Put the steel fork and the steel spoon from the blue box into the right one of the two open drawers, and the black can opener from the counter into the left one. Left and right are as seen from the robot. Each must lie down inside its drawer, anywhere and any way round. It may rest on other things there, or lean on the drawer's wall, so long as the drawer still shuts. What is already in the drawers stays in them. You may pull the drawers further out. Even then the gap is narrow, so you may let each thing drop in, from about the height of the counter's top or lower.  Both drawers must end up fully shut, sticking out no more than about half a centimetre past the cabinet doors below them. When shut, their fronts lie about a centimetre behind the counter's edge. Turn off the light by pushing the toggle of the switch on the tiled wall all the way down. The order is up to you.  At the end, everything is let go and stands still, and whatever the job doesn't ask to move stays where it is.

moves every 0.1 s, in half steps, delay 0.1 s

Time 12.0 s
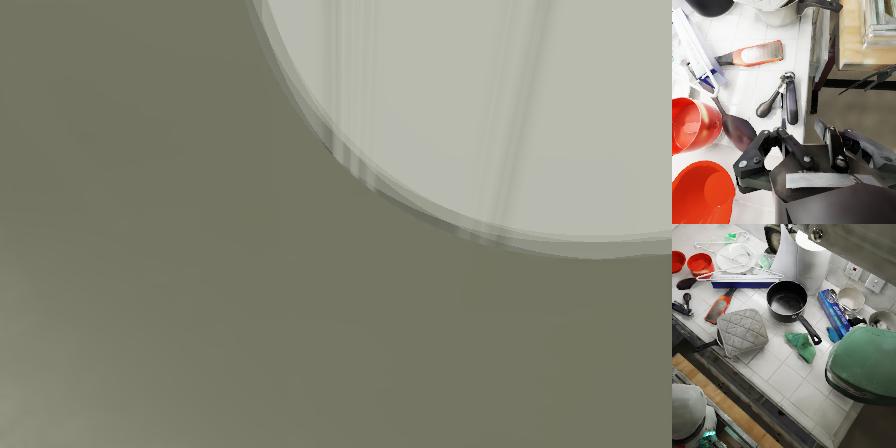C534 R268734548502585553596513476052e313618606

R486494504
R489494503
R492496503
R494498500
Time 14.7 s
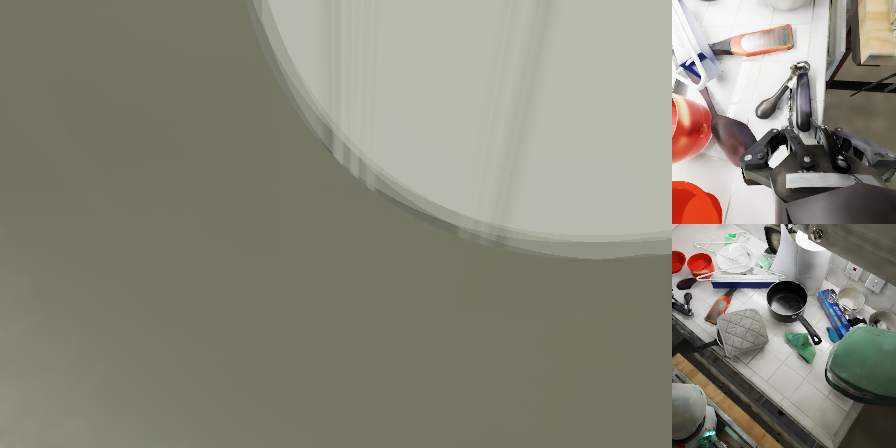C534 R262748554501584555597513478027e309625605

R507498504499502501473
R507498504499500501473
R506498503501500501473
R504496501
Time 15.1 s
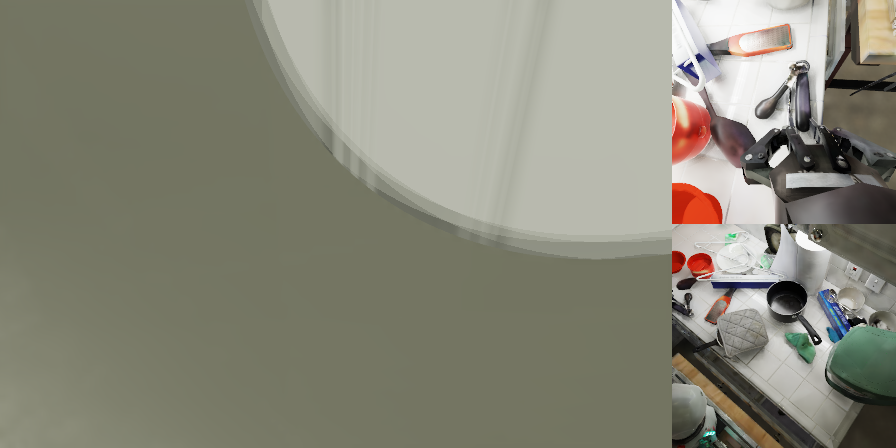C534 R263748554501584554597513478027e309624605

hold
hold
hold
R517470493
R535446488
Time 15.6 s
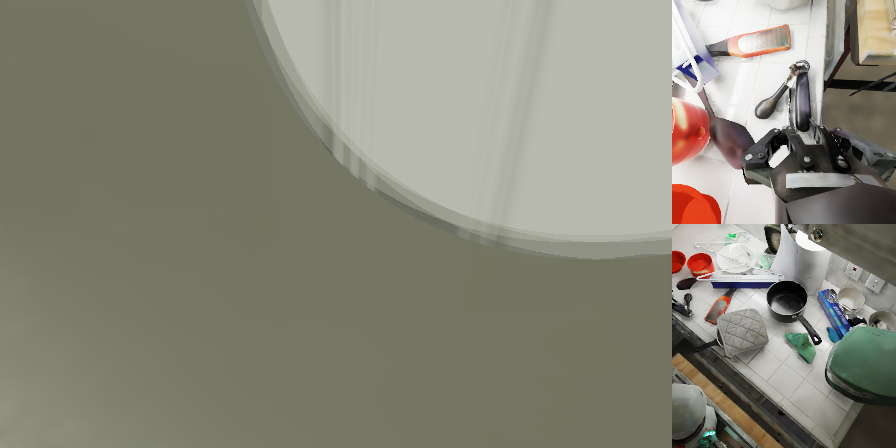C534 R264748554501584554596514478027e310623606

R553422486
R567404488
R569390498
R565382505
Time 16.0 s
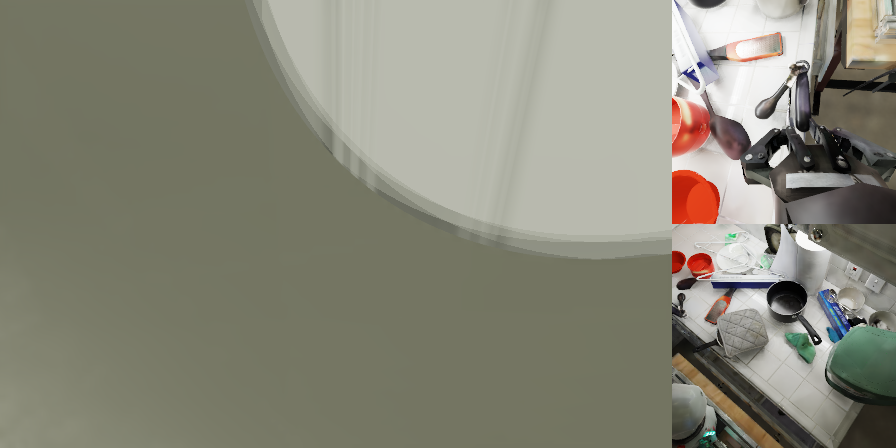C534 R270740551499584554597514479027e313619606

R544410510
R525440514
R512468514
R505486512501504496490
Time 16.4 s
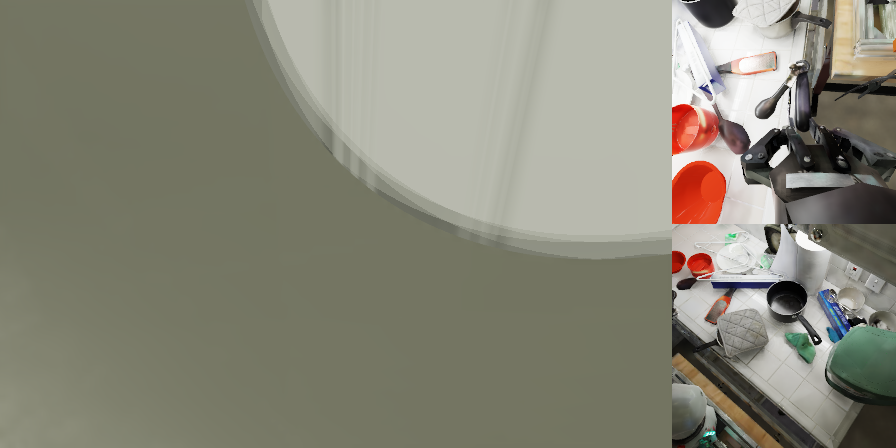C534 R276728550497584554597516480027e319611608

R505490507500504494490
R503490503
R501488499
R501490496
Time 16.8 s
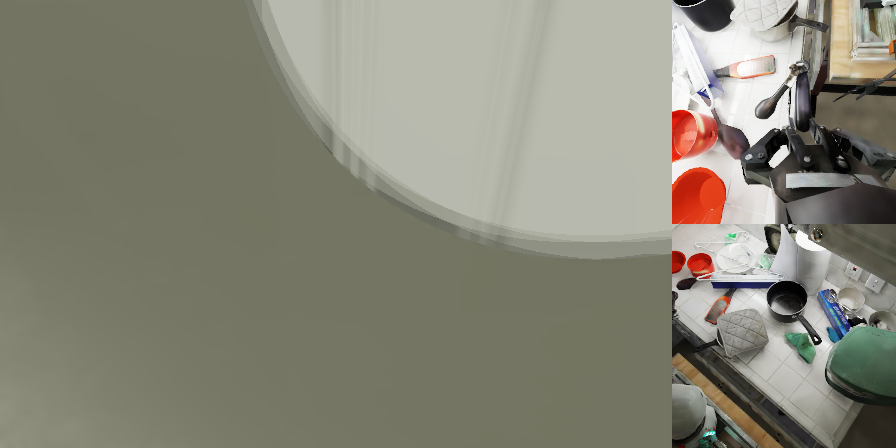C534 R277728552500584555596515477027e319610609

R501492496
R498494496
R497498497
hold
